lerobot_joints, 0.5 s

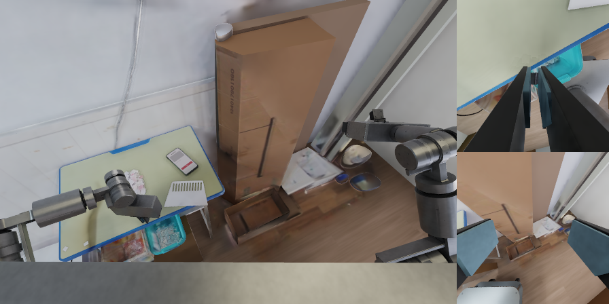R joints 129 -88 70 104 -1 -93 -159, 542 -399 374, 76 0 -65, -2 -100 -2, 82. L joints -112 -73 157 -81 -29 76 -53, 380 316 53, -2 0 -100, -7 -100 0, 7. Torso joints 111. Base. Camera 73 0 851, 62 0 -79, 0 -100 0
{"right_j1.pos": 128.7, "right_j2.pos": -87.6, "right_j3.pos": 70.2, "right_j4.pos": 104.2, "right_j5.pos": -1.5, "right_j6.pos": -93.3, "right_j7.pos": -158.9, "right_grip.pos": 100, "left_j1.pos": -112.0, "left_j2.pos": -72.6, "left_j3.pos": 156.6, "left_j4.pos": -80.5, "left_j5.pos": -28.9, "left_j6.pos": 76.1, "left_j7.pos": -52.9, "left_grip.pos": 9, "t1.pos": 110.9, "forward.pos": 0.0, "left.pos": 0.0, "turn_left.pos": 0.0}

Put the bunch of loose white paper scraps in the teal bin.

{"right_j1.pos": 128.7, "right_j2.pos": -87.6, "right_j3.pos": 70.2, "right_j4.pos": 104.2, "right_j5.pos": -1.5, "right_j6.pos": -93.3, "right_j7.pos": -158.9, "right_grip.pos": 100, "left_j1.pos": -112.2, "left_j2.pos": -73.5, "left_j3.pos": 157.7, "left_j4.pos": -80.9, "left_j5.pos": -27.9, "left_j6.pos": 76.7, "left_j7.pos": -54.5, "left_grip.pos": 5, "t1.pos": 110.9, "forward.pos": -0.1, "left.pos": 0.0, "turn_left.pos": 0.0}
